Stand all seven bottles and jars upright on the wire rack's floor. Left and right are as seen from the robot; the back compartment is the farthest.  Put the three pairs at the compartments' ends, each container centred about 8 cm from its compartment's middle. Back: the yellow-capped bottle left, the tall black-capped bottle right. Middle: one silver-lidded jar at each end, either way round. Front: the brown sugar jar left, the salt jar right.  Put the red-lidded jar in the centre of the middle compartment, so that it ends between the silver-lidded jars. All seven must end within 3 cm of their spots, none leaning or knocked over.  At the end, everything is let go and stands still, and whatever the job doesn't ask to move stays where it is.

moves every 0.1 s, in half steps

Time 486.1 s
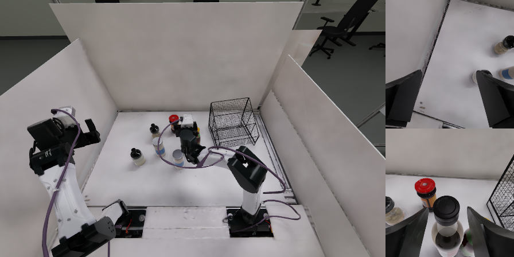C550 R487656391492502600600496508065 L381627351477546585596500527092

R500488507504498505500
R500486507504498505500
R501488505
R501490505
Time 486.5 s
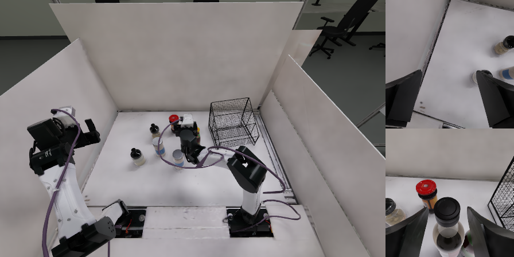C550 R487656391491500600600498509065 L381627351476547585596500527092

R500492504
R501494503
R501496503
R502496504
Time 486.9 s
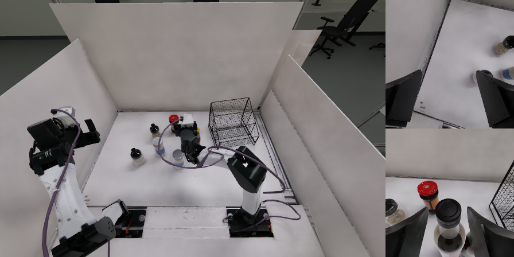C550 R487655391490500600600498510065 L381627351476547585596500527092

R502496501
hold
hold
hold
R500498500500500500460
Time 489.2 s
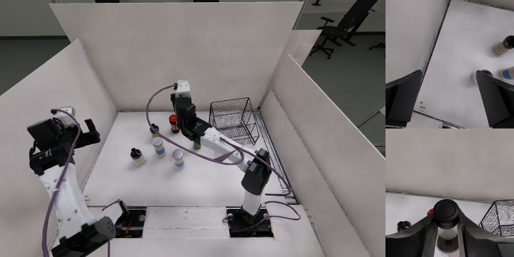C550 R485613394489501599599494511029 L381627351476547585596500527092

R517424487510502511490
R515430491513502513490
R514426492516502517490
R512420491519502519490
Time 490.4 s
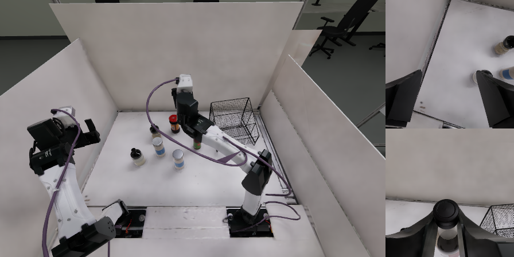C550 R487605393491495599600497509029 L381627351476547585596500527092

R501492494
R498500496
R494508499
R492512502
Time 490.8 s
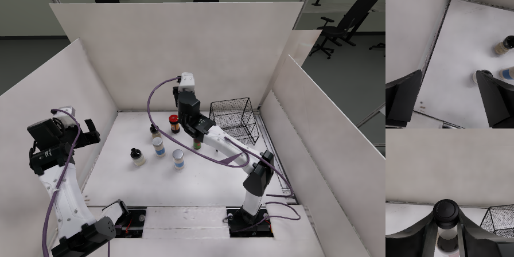C550 R488602392492494599600499508029 L381627351476547585596500527092

R492514502
R492512502
R492512502
R492512502
R495512501
R496512502
R495512504
R496512502
R517510510
R538510519
R579508532497502498490
R619502543496504500490
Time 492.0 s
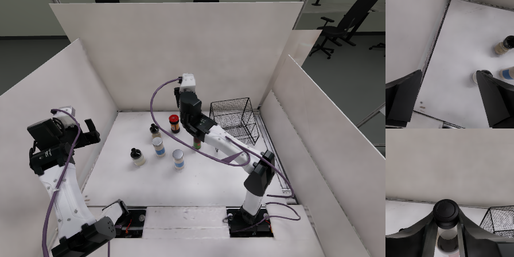C550 R491605395490496599599497510029 L381627351476547585596500527092

R655486546496506502490
R666474543498506503490
R659470536
R646480538500498504490
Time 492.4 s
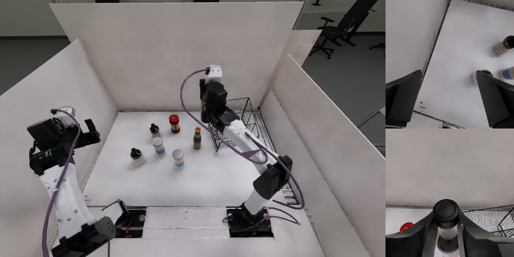C550 R518601404497496600600497502029 L381627351476547585596500527092

R635494540495494504490
R632502545493494503490
R631504547493494503490
R630494544495494504490
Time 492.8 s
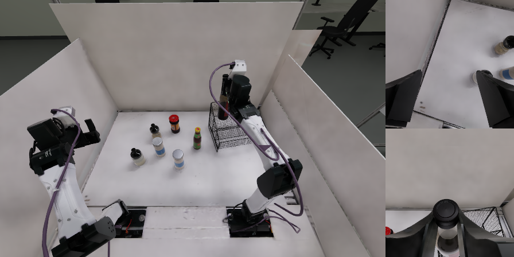C550 R543603412500501600600497500029 L381627351476547585596500527092

R629478546501494505490
R627470552504494505490
R620478569504494505490
R612494581500496504490
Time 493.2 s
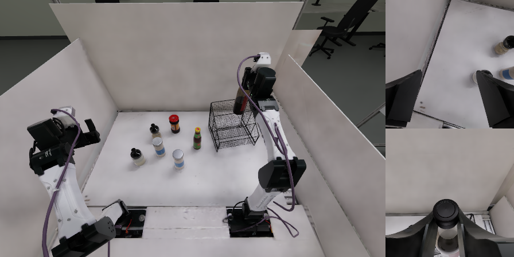C550 R566598419502499600600498498029 L381627351476547585596500527092

R589508592497494505490
R570514597495494504490
R543514580497496505490
R523508561
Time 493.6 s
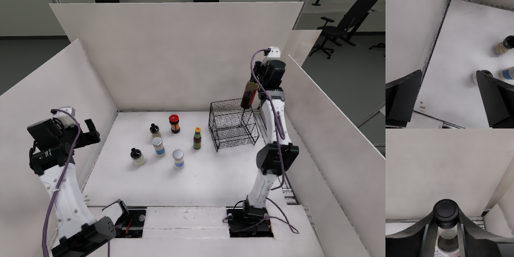C550 R578600432501502600600498499029 L381627351476547585596500527092

R509504531
R508494514
R509488505
R510486504505502503490
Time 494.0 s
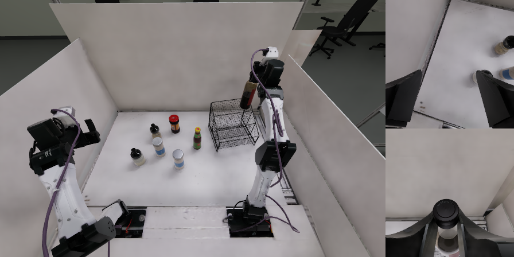C550 R578602435499504600600499501029 L381627351476547585596500527092

R511486505506502501490
R511486505506502501490
R509488505506502501490
R506492506
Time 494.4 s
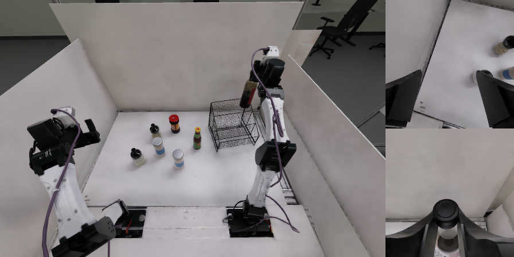C550 R577601435499503600600499501029 L381627351476547585596500527092

R506496506
R506498506
R507494504
R504492500
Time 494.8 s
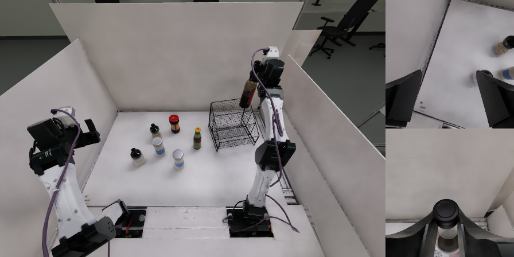C550 R578602436499503600600500501029 L381627351476547585596500527092

R503490499
R501492498
R499494497
hold
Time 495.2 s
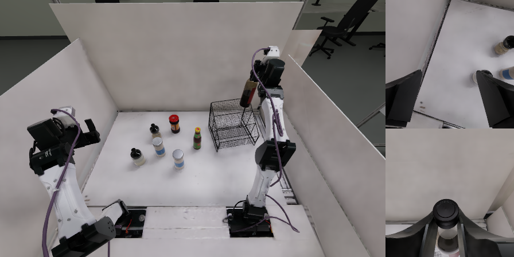C550 R578601436499501600600500501029 L381627351476547585596500527092

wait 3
R497510501
R495524501
R495542501
R494560499
R495560490
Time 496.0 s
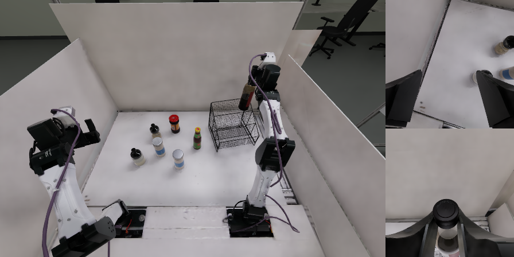C550 R579612439500505600600500500029 L381627351476547585596500527092

R494538480
R495524474513500498490
R494518471517500499490
R493512473517500499490
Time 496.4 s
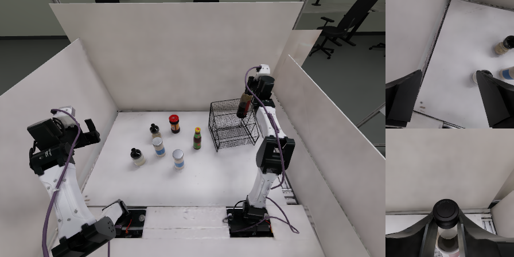C550 R578626438499508600600501500029 L381627351476547585596500527092

R493522477517500499490
R495532478514500499490
R495538478513500498490
R495534478512500500490
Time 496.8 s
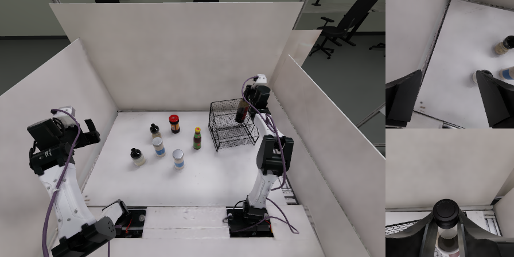C550 R578636437499507600600500500029 L381627351476547585596500527092

R494522480513500498490
R495510481513500498490
R494506482512500500490
R496500484510500499490
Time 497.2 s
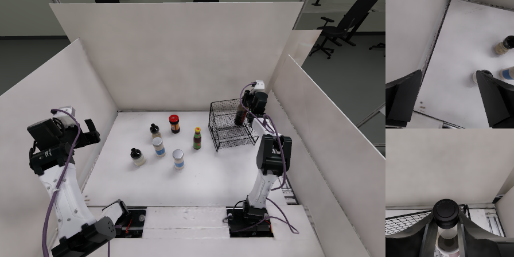C550 R578643436499505600600500501029 L381627351476547585596500527092

R495504485507500500490
R495506485
R495512485
R495518485
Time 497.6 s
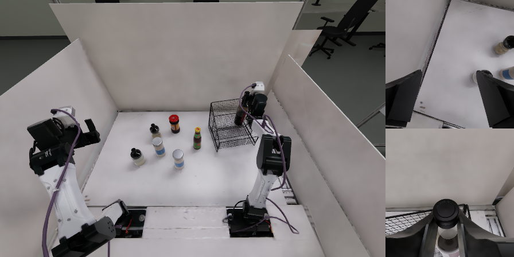C550 R578644436499501600600500501029 L381627351476547585596500527092

R495522485
R496524488
R496520488
R497516489
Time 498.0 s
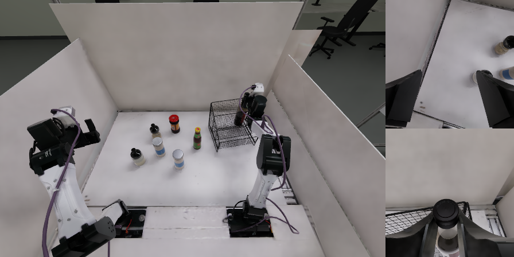C550 R578645436499501600600500501029 L381627351476547585596500527092

R497514489
R497516489
R495518490
R495520490
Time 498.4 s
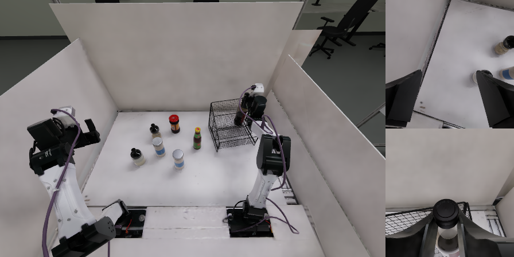C550 R578645436499499600600499501029 L381627351476547585596500527092

R496516491
R499516490
R500516493493500500490
R500516493492500502490
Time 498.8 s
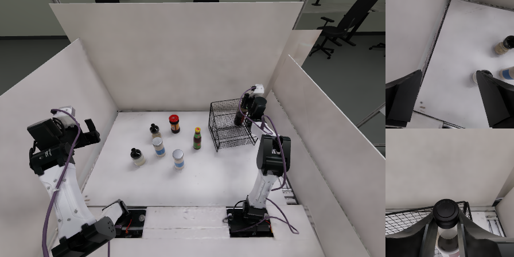C550 R578645435499498600600499501029 L381627351476547585596500527092

R500516496492500502490
R500516496492500502490
R499516497493500500490
R499516497493500500490
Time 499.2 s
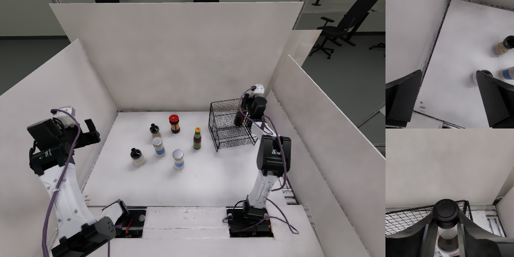C550 R578645435499499600600500501029 L381627351476547585596500527092

R500514500
R500514500
R502514501
R502514501
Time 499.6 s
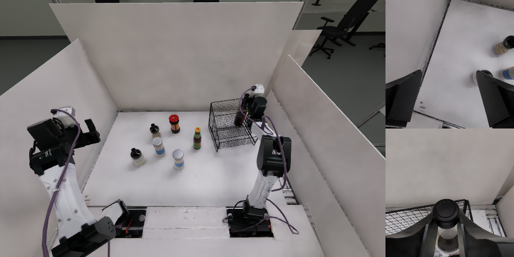C550 R578645434499499600600500501029 L381627351476547585596500527092

R502512501
R499512502
R499512502
R502512501
R502512501
R502512501
R499512502
R499512502
R500512500
R502510501
R502510501497500501528
R502510501497500501528
R499510502497500501527
hold
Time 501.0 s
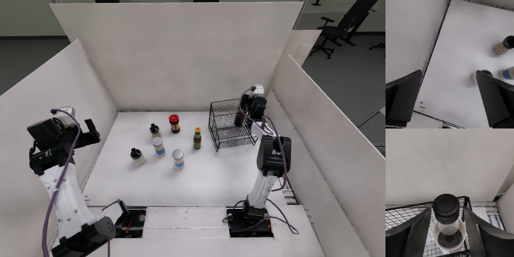C550 R578647434499502600600500501055 L381627351476547585596500527092

R499496502
R501496503
R501496503
R500488481
R501480461
R495468427
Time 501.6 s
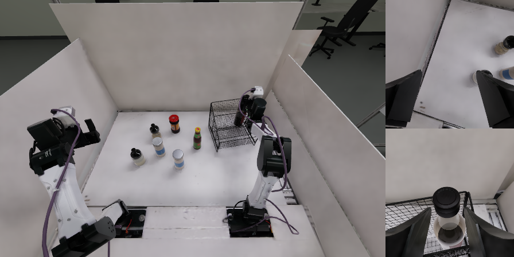C550 R578649432499504600600500501055 L381627351476547585596500527092

R490444402
R457426401505496499500
R430428411503494499500
R397454423496492500500
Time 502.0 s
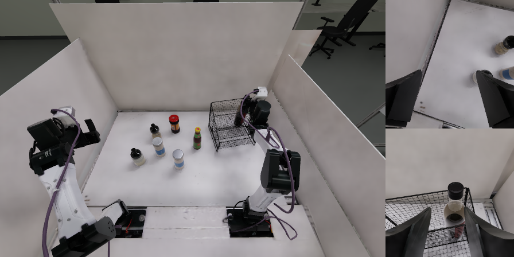C550 R572636417498498600600499502055 L381627351476547585596500527092

R367490426486490501500
R358522425478490501500
R367536423475492499500
R377542422478496498506
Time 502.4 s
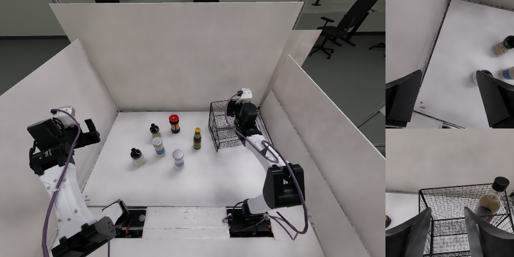C550 R548634406489503599599500511056 L381627351476547585596500527092

R381546422478498498506
R381552422479498496507
R383556424480500497500
R389568428483500497500
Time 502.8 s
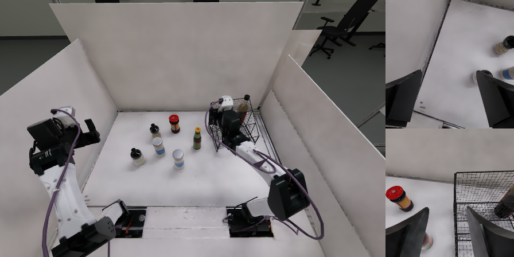C550 R525639394482511598598499519063 L381627351476547585596500527092

R395580431483502497500
R413586440485504498500
R424586451488506500500
R448578470491506499500
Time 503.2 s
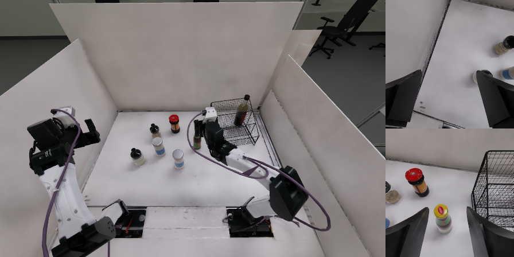C550 R508649383478517596597499522063 L381627351476547585596500527092

R465568484493508500500
R484542495497508501500
R494520499499506502500
R497514501
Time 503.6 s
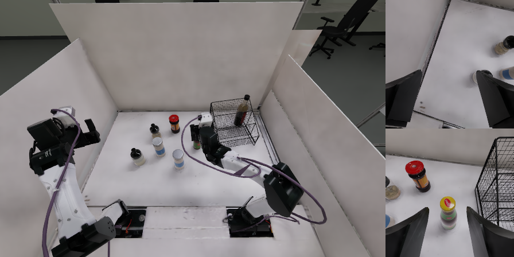C550 R506654382480519596598498520063 L381627351476547585596500527092

R497516501
R496518500
R496518500
R496518500
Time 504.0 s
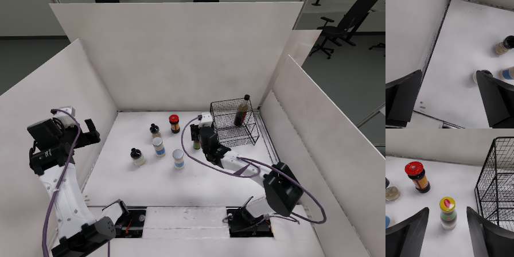C550 R506654382481518597598499519063 L381627351476547585596500527092

R496516500
R497510498
hold
hold
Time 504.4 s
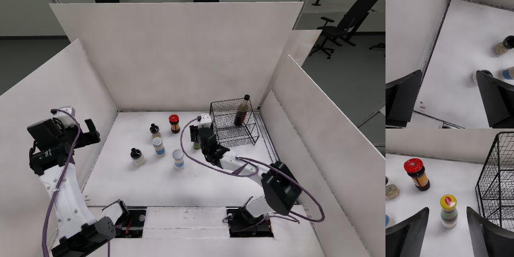C550 R505656382481520596598499519063 L381627351476547585596500527092

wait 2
R498500518
R494500536
R489506557
R484502572
R487506563506498506500
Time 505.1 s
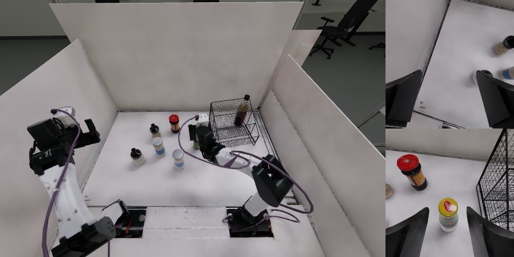C550 R504662388483523596598497518063 L381627351476547585596500527092

R488514547507496507500
R491516527509496505500
R492516516507496504500
R498510511505496503500
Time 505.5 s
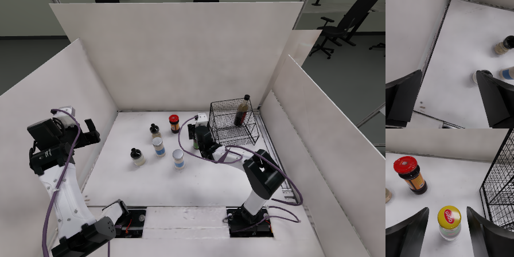C550 R503666392483521596598499518063 L381627351476547585596500527092

R499502509
R500494507
R502494508
R503498507
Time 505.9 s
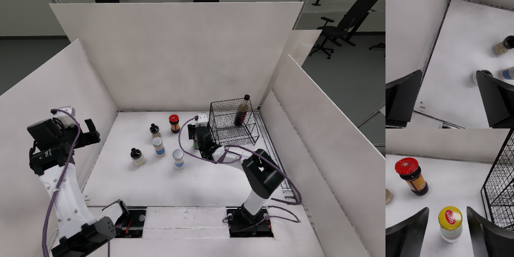C550 R502666392482519596598500519063 L381627351476547585596500527092

R503500507
R502500504
hold
hold
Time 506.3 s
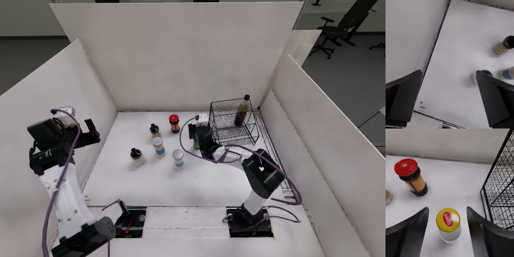C550 R503666393481519596598500519063 L381627351476547585596500527092

hold
hold
hold
R502502501501500498460
